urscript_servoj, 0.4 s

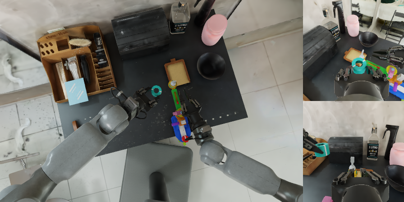R joints 43 42 -88 118 103 3 37, 601 -9 163, 82 46 -34, 49 -87 0, 21. L joints 97 48 -66 -103 -123 30 1, 574 113 221, 54 -45 -71, -61 -79 3, 45. Camera 421 114 1150, 12 1 -99, 14 -99 1
servoj([0.7448, 0.7271, -1.5288, 2.0664, 1.7924, 0.0606, 0.6523]) # right
rq_move(195) # right
servoj([1.6875, 0.8425, -1.1525, -1.8012, -2.1492, 0.5252, 0.0113]) # left
rq_move(127) # left

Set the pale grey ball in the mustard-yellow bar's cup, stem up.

servoj([0.8252, 0.4755, -1.5784, 2.0635, 1.7360, -0.0303, 0.4350]) # right
servoj([1.8092, 1.1092, -1.1890, -1.5691, -2.2866, 0.4794, 0.0430]) # left
rq_move(169) # left
